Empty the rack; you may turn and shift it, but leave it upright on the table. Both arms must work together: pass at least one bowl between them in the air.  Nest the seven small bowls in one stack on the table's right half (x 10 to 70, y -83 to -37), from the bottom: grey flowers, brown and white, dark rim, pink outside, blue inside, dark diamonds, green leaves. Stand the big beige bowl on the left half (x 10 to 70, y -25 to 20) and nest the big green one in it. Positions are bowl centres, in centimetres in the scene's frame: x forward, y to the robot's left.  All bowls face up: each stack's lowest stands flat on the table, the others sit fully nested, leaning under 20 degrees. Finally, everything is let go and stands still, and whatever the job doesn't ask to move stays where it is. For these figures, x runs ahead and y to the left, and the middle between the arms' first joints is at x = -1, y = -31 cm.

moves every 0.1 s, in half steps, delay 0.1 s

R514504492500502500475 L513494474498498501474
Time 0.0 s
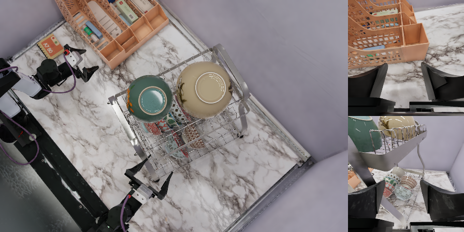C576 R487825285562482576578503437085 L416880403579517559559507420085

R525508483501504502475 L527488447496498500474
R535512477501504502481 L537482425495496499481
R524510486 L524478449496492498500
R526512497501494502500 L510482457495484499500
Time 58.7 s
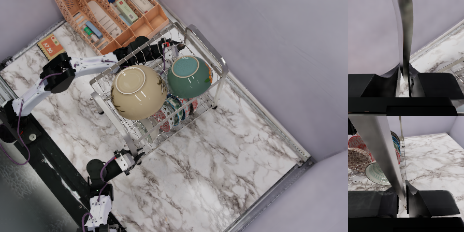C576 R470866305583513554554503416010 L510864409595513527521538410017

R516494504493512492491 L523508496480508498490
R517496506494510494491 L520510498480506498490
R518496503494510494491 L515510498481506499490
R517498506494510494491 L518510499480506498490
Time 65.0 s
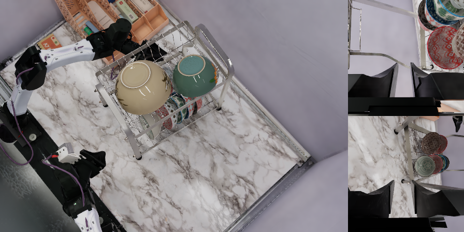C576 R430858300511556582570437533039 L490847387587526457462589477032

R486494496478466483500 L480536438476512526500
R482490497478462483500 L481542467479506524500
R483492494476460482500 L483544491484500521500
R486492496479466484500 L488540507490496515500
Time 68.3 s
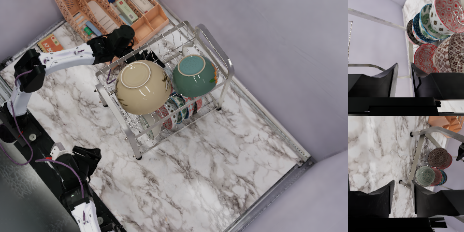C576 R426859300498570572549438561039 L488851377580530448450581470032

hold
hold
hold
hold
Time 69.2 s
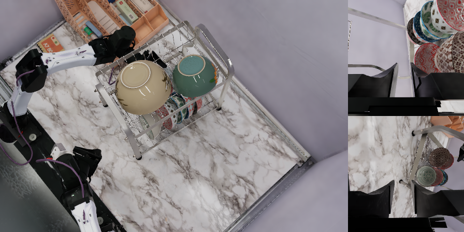C576 R426860300499570571548438562039 L490853377581529449452583471032

L497524490496498505500
L496516493496498505500
L494518497496496505500
L493518495496498505500
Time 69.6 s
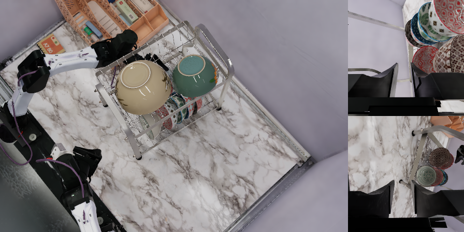C576 R427860300499570571548438562039 L491855375581529449452583472032

L494516494496498505500
L497502495
L501494497
L499494498
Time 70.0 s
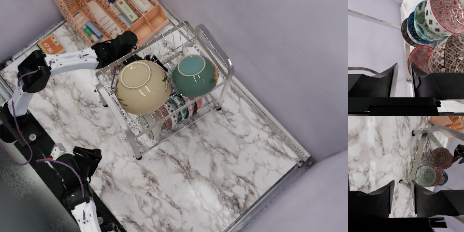C576 R427860300499570571548438562039 L490858375581530449450581470032

L497494499
L499494498
L499494498
L500492500
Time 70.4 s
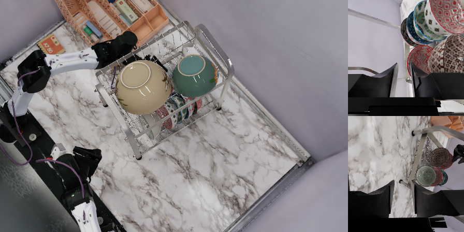C576 R427860300498570571548438562039 L490858375581530449450581469032

L500492500
L500492500
L500492500
L504506500
L510518497
L514532496
L516546495
L512550497
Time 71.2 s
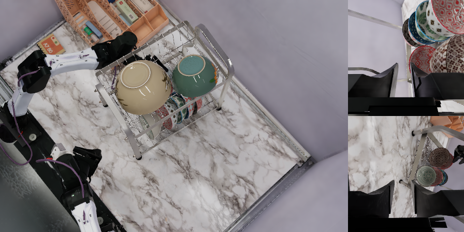C576 R427860300498570571548438562039 L491857375581529450452583470032

L509554499497500506500
L505548501496500509500
L503542501497500506500
L503538501497500506500
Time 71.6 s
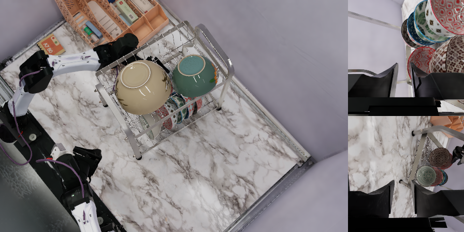C576 R427860300498570571548438562039 L492859374581529450453583471032

L512542500497500506500
L518542499497500506500
L518530499
L522506499
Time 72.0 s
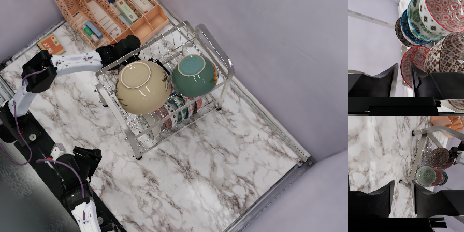C576 R427860300498570571548438562039 L492865374580531449450581469032

L524492498
L524494498
L523498500
L523498500
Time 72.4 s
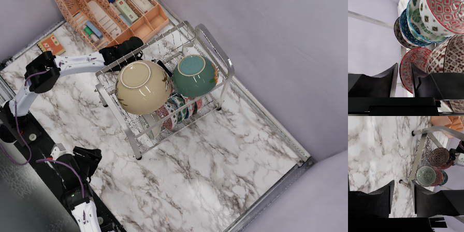C576 R427860300498570571548438562039 L495866373580530449450581470032

L523496503
L517494502
L510496501
L507496500
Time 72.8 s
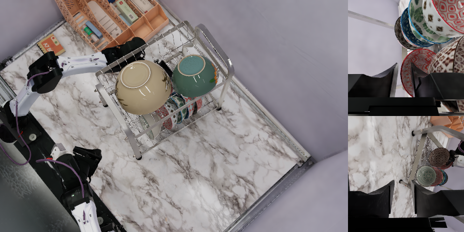C576 R427860300498570571548438562039 L497866373581530449451582470032

L505496501
L505496501
L505496501
hold
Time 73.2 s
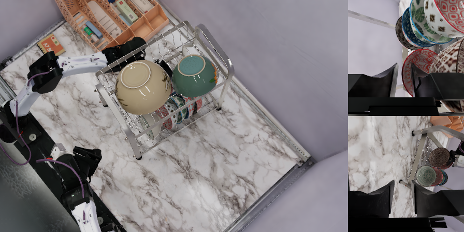C576 R427860300498570571548438562039 L498865374581530449451582470032

hold
hold
hold
hold
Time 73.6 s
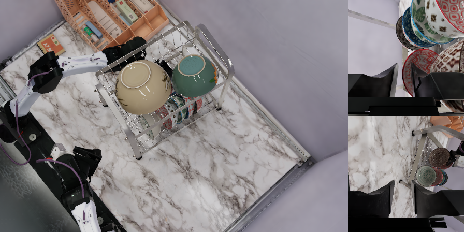C576 R427860300498570571548438562039 L498866374581530449450581470032

hold
hold
L500498500500500500468
L500498500500500500468
L500498500500500500480
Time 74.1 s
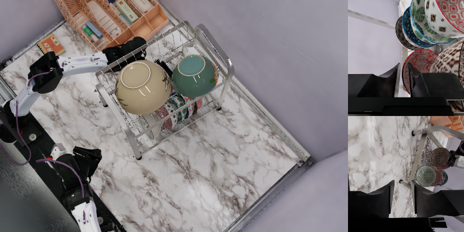C576 R427860300498570571548438562039 L498866374581530449450581469015

L500500496499502498491
L499500494501502497491
L499500494503502494491
L500500496505502493491
L500500496506502490491
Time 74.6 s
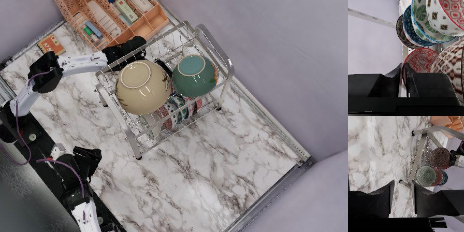C576 R427860300498570571548438562039 L498865374581530450451581470010

L499498494510502485491
L499496494514502480491
L500494493519502477491
L499492491524500474491
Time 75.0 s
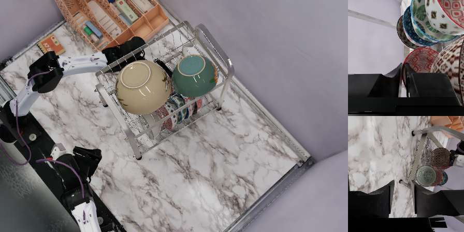C576 R427860300498570571548438562039 L498865374582527450454584471010

L499490491527500471491
L501486490530500469491
L503480489529500467491
L505476493531498466491
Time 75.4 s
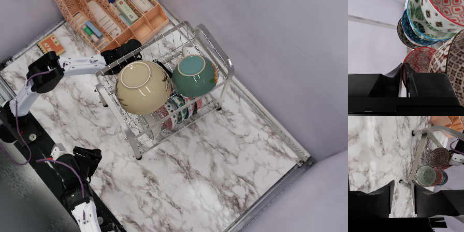C576 R427860300498570571548438562039 L497865374584523450462590477009

L507472492532498463491
L508472493532498463492
L508472493529498470492
L507474492525498476492
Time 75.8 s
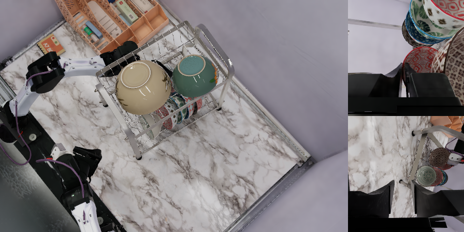C576 R427860300498570571548438562039 L498862374586517453473595484009

L506476490519500482492
L504474491518500483492
L504476491514500485492
L504478491515500486492
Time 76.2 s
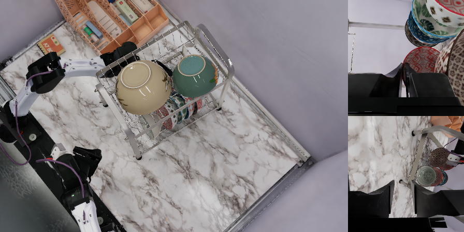C576 R427860300498570571548438562039 L498861374587515453477597488009

L502478492514500487492
L502480492514500487492
L502480492514500487492
L502480492514500487492
L502482492512500488492
L501486495508498491492
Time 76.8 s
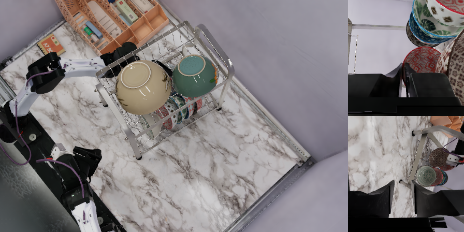C576 R427860300498570571548438562039 L498859374587514453480598491009

L500490496504498495492
L500494496
L500498496
L500498496
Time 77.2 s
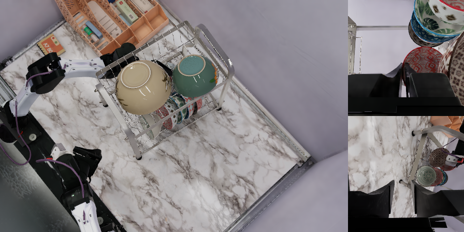C576 R427860300498570571548438562039 L499858374588512454484599495009

L500500496
L500500496
hold
hold
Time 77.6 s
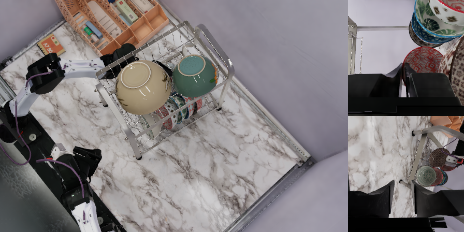C576 R427860300498570571548438562039 L499858374588512455484599495009

L497502502
L498504504
L498502504
L493480504496500505492
L489456504495500507492
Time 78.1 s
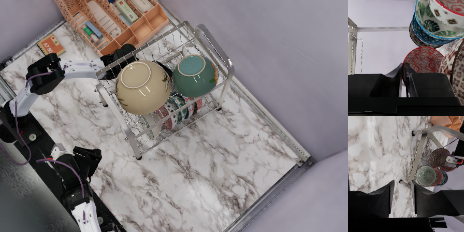C576 R427860300498570571548438562039 L499858373588512455484599495009

L477444520493500508492
L467428535495500503492
L452410560496498493492
L440406579496496489492
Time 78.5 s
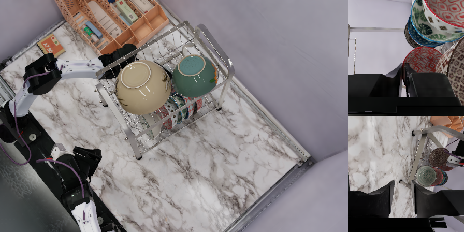C576 R427860300498570571548438562039 L497858372587519454475596492009

L436416586496496489492
L429426585493496492492
L425432574492498493492
L417432564490498494492
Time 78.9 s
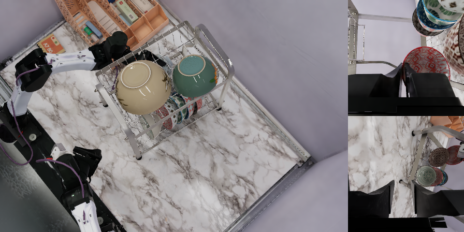C576 R427860300498570571548438562039 L489853382588517457475596488009

L438434548492500491492
L431430545491500492492
L426432541489500493492
L410434543485498495492
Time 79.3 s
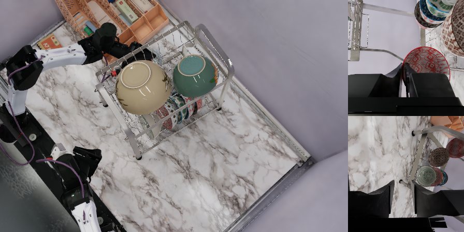C576 R427860300498570571548438562039 L480850388589516458474595481009

L425434542490498494492
L420434537488498495492
L417442528485498497492
L401452521478498501492
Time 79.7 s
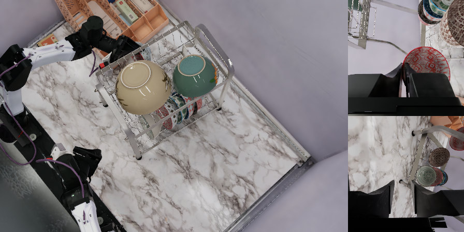C576 R427860300498570571548438562039 L469845393590515459474593474009

L418456522481498499492
L417456516479498500492
L414460508478498501492
L401468500472496504492
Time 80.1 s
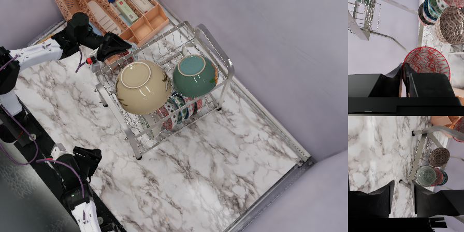C576 R427860300498570571548438562039 L457843395591513461472589464009

L417464504478498501492
L418468499476496502492
L418476490472498504492
L404488482466496508492
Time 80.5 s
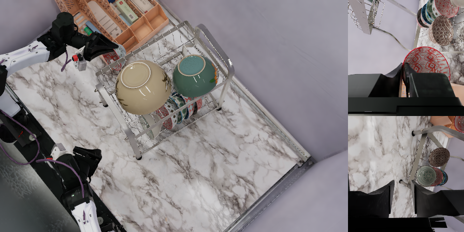C576 R427860300498570571548438562039 L447840394592512463471584455009

L427482489475498505492
L429484481474498506492
L428494472469498506492
L419510464462496510492
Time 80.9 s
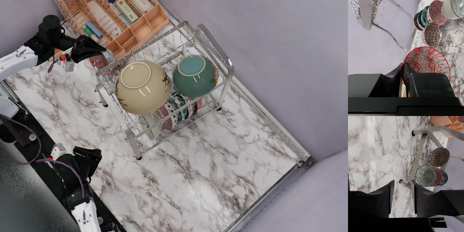C576 R427860300498570571548438562039 L435840390593511464469576443009

L417512456460496511492
L425510451460496511492
L432514447460498511492
L441524442457498513492
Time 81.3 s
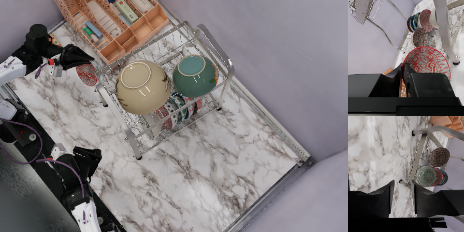C576 R427860300498570571548438562039 L424842382593510466468565431009

L449530437456498516492
L455536434456498516492
L463538429457500518492
L474540427460500519492
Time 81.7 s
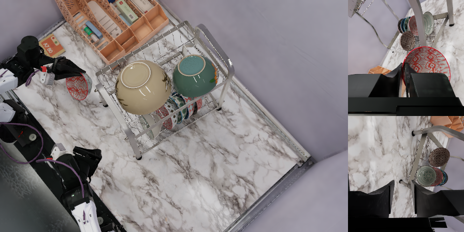C576 R427860300498570571548438562039 L416847371593510465465551421009

L483544427462500522492
L488534451469498518492
L499532454472496519492
L510530450473494518492
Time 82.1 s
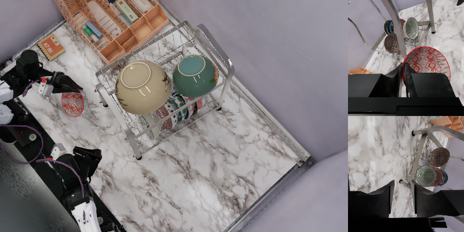C576 R427860300498570571548438562039 L413853358591512460459537417009

L517532442476494519492
L535522440477492516492
L554506457479482512492
L563496473482476508492
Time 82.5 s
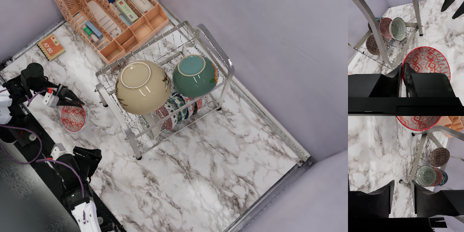C576 R427860300498570571548438562039 L415859345588517455452525416009

L578486483481470504492
L588478493479464500492
L598466498478460494492
L606448499479460487492
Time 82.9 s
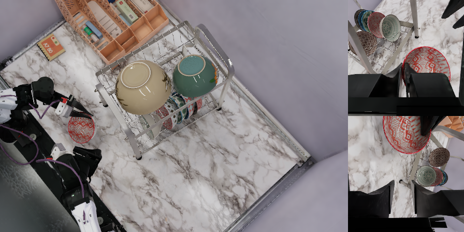C576 R427860300498570571548438562039 L423865335588524459455514412009

L607428500481460479492
L601416503482462473492
L587418510483468471492
L576426511482472473492
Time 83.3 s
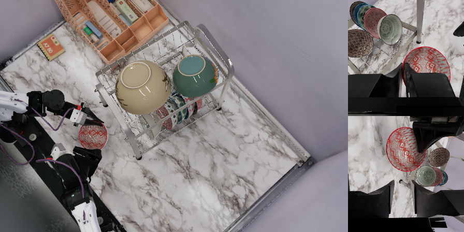C576 R427860300498570571548438562039 L433866330591525468465508407009

L567434512484476477492
L561436506485480479492
L557436502487482478492
L553436504487484478492
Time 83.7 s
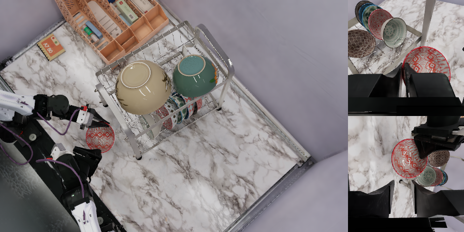C576 R427860300498570571548438562039 L438866329594524475474505404009

L551438505487486478492
L551438505487486478492
L551438505487488478492
L547438505489488477492
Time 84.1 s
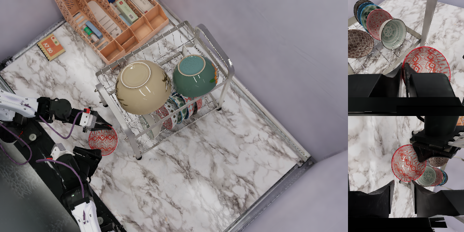C576 R427860300498570571548438562039 L440867327595524478477503403009

L543436507489490477492
L540434509490492476492
L538434510490494476492
L537434511491494477492
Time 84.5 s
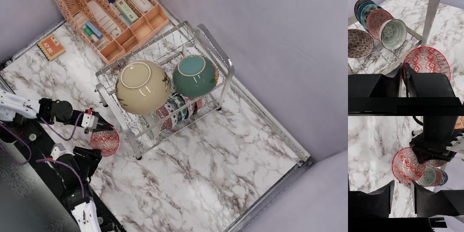C576 R427860300498570571548438562039 L441867327595524480479502402009

L536436509491494477492
L533440509492496479492
L522454510493496483492
L510474510496496489492
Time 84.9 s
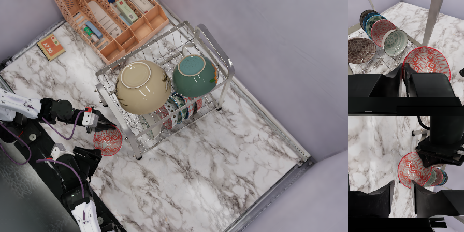C576 R427860300498570571548438562039 L445862326597517480480501402009

L504490507
hold
L498504501
L497508499
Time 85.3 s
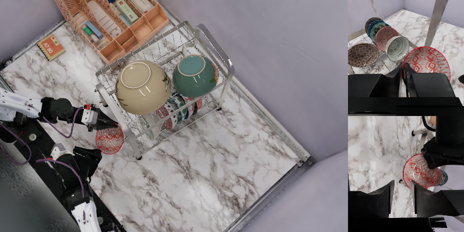C576 R427860300498570571548438562039 L446858327598512482481500402009

L496508500
L496508500
L496508500
L496508500
L496508500
L497508499
L497508499
R506512518502500503500 L497508499
R510522533501500506500 L497508499
R509524536502500508500 L497506499
R504534535 L497506499
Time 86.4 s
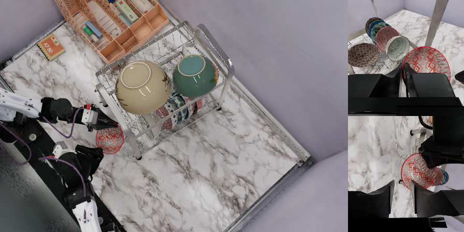C576 R428860302499570572551439560039 L446859328598512482482500402009

R497536527502492503500 L497504499
R498538524501492502500 L497504499
R500538516499494498500
R500536512496494498500
